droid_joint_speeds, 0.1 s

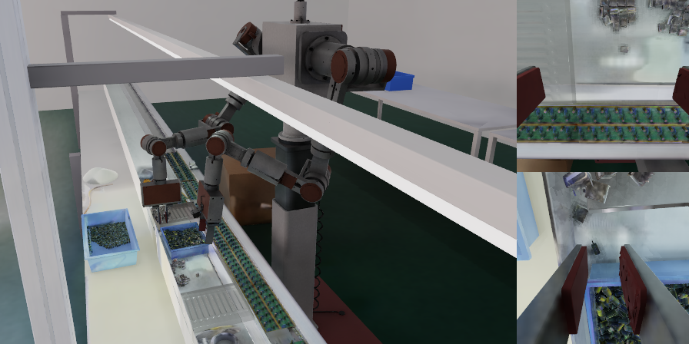R joints 129 -95 -104 -49 5 88 107, 487 -184 65, 1 1 -100, -100 4 -1, 20. L joints -92 -105 128 -104 16 107 -31, 415 198 174, 15 -1 -99, -3 -100 1, 84. Torso joints 224. Base. Camera 760 1535 886, -35 -87 -34, -93 37 0

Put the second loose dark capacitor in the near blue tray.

[0.01, 0.00, 0.00, 0.12, 0.00, -0.11, 0.00, 0.78, 0.00, 0.00, 0.00, 0.00, 0.00, 0.00, 0.00, 0.00, 0.000, 0.000, 0.000, 0.00]
